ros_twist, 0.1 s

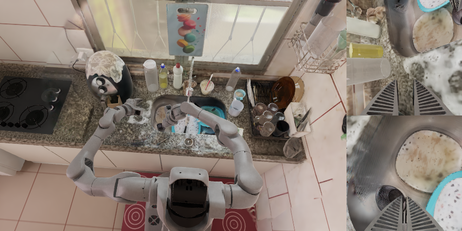R 525 146 85, 16 28 -95, 42 -89 -19, 5. L 630 324 217, 69 -25 -68, -67 15 -73, 33. Camera -115 49 1420, 48 3 -88, 7 -100 1

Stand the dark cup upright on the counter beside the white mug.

right_twist: {linear: {x: 0.000, y: -0.024, z: 0.186}, angular: {x: 0.00, y: 0.00, z: 0.00}}
right_gripper: {position: 0.000}
left_twist: {linear: {x: 0.000, y: 0.000, z: 0.000}, angular: {x: 0.00, y: 0.00, z: 0.00}}
left_gripper: {position: 0.033}
